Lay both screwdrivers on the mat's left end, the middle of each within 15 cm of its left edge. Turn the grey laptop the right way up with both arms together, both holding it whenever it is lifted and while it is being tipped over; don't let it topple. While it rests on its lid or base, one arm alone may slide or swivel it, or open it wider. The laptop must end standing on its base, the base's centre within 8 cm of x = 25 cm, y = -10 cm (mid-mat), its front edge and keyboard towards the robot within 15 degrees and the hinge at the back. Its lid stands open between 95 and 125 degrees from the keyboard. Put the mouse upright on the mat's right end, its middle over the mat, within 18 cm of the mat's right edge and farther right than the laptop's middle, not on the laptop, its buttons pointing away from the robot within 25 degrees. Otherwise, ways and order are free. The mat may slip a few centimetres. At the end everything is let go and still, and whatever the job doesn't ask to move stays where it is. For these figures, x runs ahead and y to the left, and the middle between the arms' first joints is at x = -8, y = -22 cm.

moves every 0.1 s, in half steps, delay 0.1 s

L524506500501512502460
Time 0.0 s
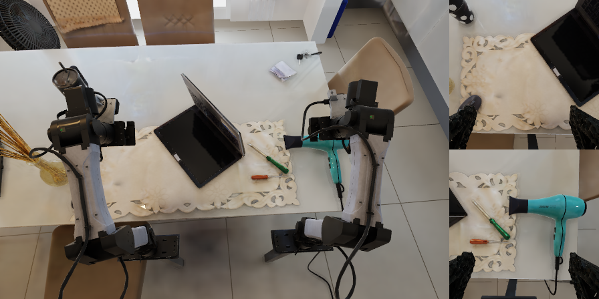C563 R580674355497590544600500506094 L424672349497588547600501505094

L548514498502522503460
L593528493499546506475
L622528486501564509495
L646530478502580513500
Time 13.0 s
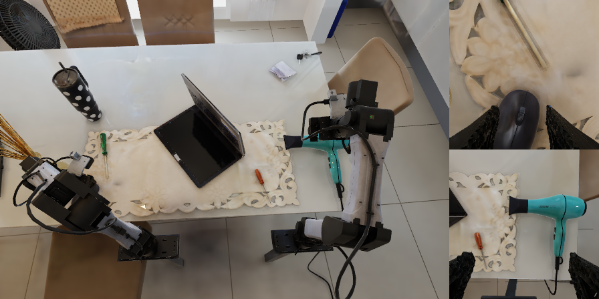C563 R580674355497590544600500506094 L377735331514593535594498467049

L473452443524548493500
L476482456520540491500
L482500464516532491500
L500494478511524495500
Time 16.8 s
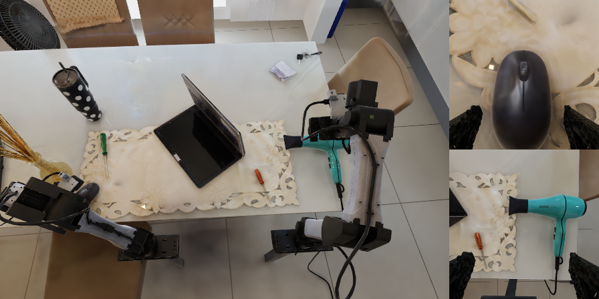C563 R580674355497590544600500506094 L370744324528586541582500443081

L511540505497502500495
L514534502497502495495
L517532500495502493495
L519532499495502493495
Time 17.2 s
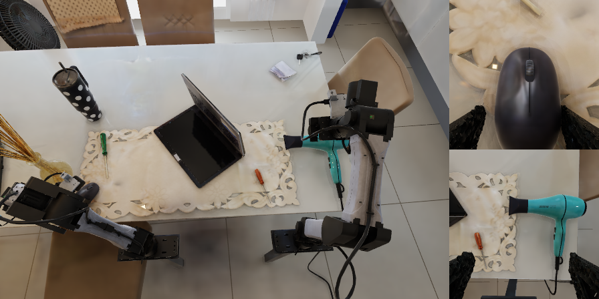C563 R580674355497590544600500506094 L369745324527587542582502443074

L519530499495502493495
L519528499495502493495
L517522500495502493495
L512510499498502497495
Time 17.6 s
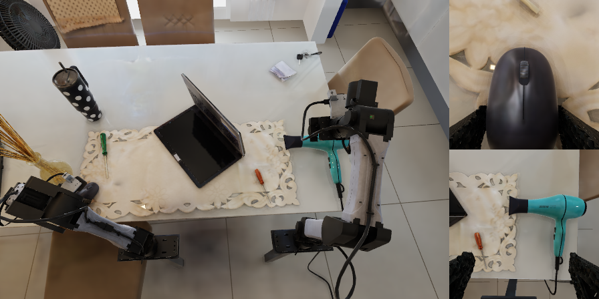C563 R580674355497590544600500506094 L371748325529586541582500442067

L515480490493496493495
L522454482486492488495
L546432482474486487495
L566408486462480490495
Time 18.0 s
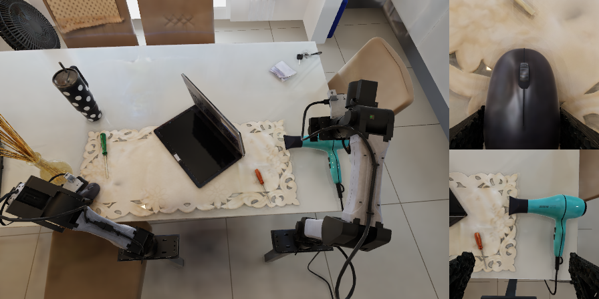C563 R580674355497590544600500506094 L374747324533586538583493444066

L604400495452484497507
L644410497447490498500
L675436488443498499500
L679454480441504502500
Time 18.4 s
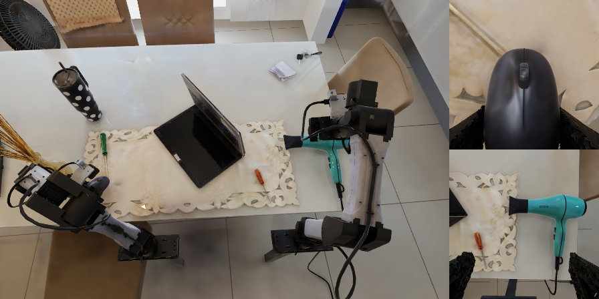C563 R580674355497590544600500506094 L393735329532593521582484445066

L668462478446514513500
L656464479452520522500
L640468480462526529500
L628472481469530532500
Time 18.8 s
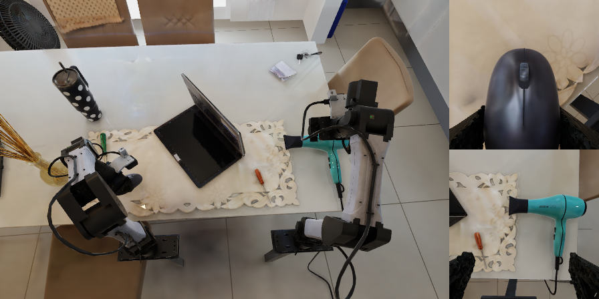C563 R580674356497590544600500506094 L422731331526596495571477433066

L617476482478532538500
L609476485484532540500
L604474491494530543500
L602472499504528544500
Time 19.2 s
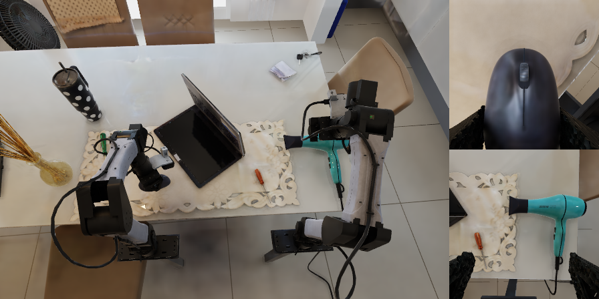C563 R580674356497590544600500506094 L446730330509598481552479417066

L610468514517522545500
L619472524524518544500
L630476526532508539500
L637478531540498533500
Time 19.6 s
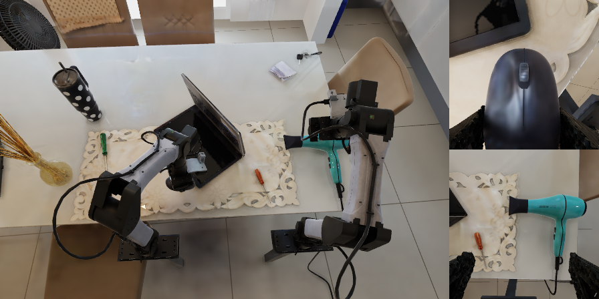C563 R580674356497590544600500506094 L471728331489599489535493407066

L641478538549484524500
L647478546555476515500
L648480555559462505500
L653480562561452494500
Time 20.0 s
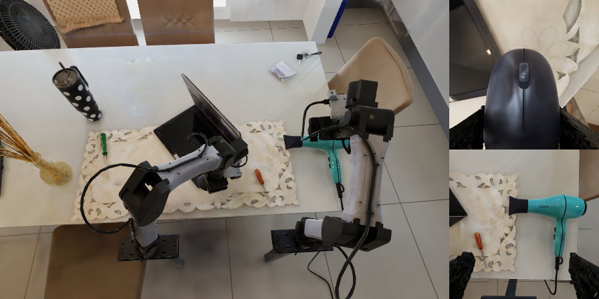C563 R580674356497590544600500506094 L498729332481598507535513407066

L656482574562438481500
L661484583563428471500
L654490602559416459500
L649494615556408451500
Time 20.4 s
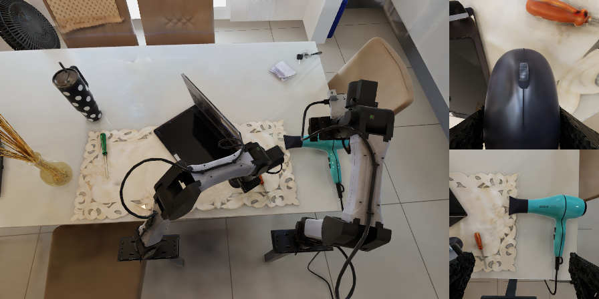C563 R580674356497590544600500506094 L525731339487596523560527425066

L631498631550404443500
L617500640547404438500
L589500638541410440500
L570500642539416441500
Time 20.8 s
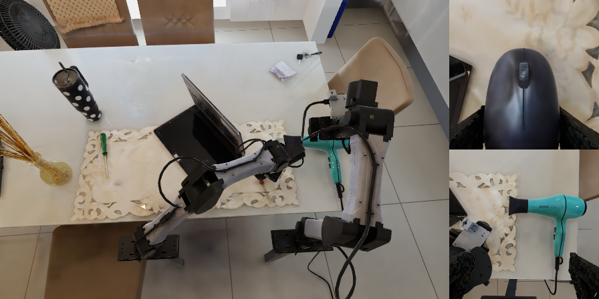C563 R580674356497590544600500506094 L545737353498594534590516460066

L542502622536432453500
L528504600532446463500
L518508571529464475500
L515512556525476483500
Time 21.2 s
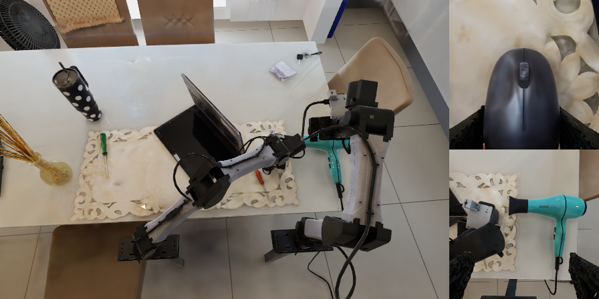C563 R580674356497590544600500506094 L550743364503591540599503486066

L501522543521482492500
L492528537519486499500
L489516537517488500500
L491506536517490500500
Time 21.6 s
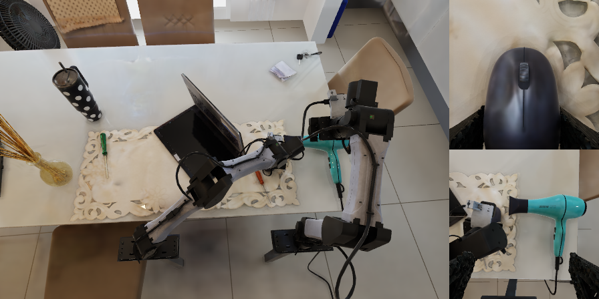C563 R580674356497590544600500506094 L550747365504591542599500489066

L491502533516490501500
L490502531514490502500
L487502531514492502500
L487502531514492502500
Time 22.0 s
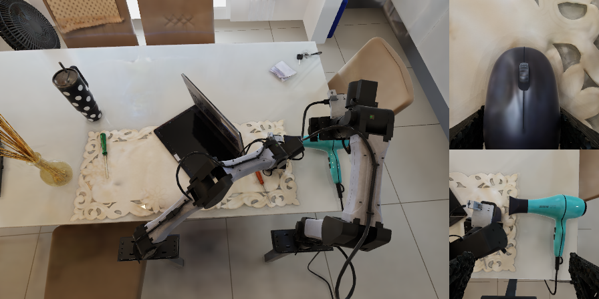C563 R580674356497590544600500506094 L551747365505590543599500490066

L489502530514492502500
L487502524511492505500
L486502522508494504500
L487502516505496504500
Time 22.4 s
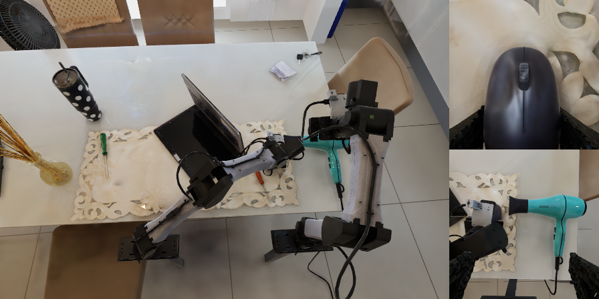C563 R580674356497590544600500506094 L551747367504588547600500492066

L489502512
L493502507
hold
L502502496
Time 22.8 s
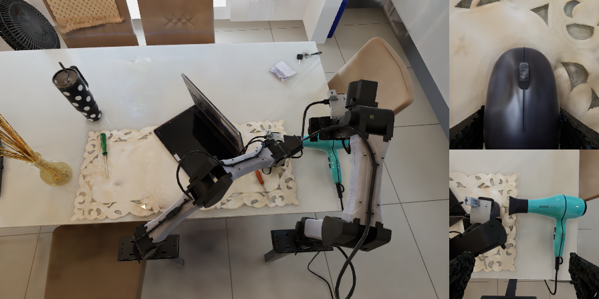C563 R580674356497590544600500506094 L549747369502587549600501494066

L502502496
L502502496
L502502496
L502502496
L502502496
L501502494
L501502494
L501502494
L501500494500500500523
L502498496500500500523
L494480485496500505514
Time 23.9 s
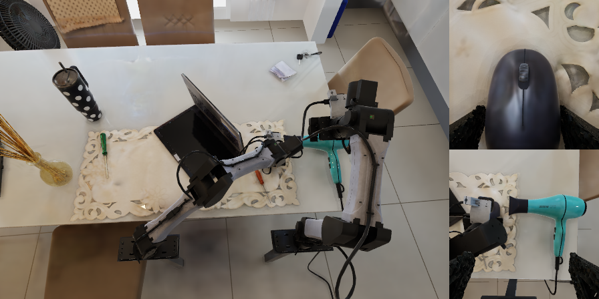C563 R580674356497590544600500506094 L549747370501587550600502494087

L483462473491500509500
L493432466490516510500
L510404462489534508500
L527400452487562506500
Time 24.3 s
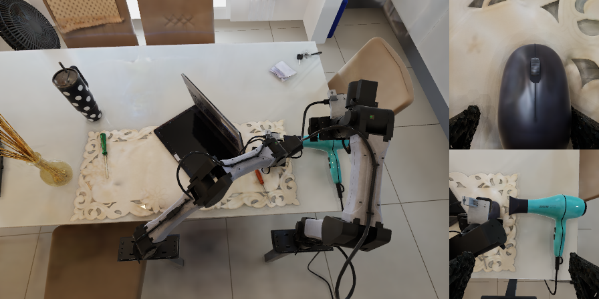C563 R580674356497590544600500506094 L546745368497589546599509490087

L535404439486586508500
L522420423480602514500
L512420416478612513500
L502420416476616512500
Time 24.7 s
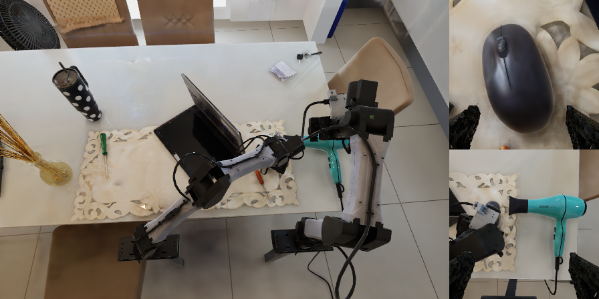C563 R580674356497590544600500506094 L548743360502594535585516450087

L492424415474620508500
L480424419473618504500
L472424425472614498500
L470426440476602490500
